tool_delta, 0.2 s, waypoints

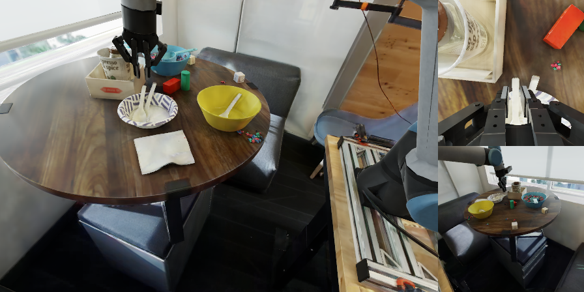R -182 257 566, -9 100 4, 99 9 13, 16. Camera 357, 7 67 74, 99 -11 0

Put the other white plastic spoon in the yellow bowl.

R504502512500500500500
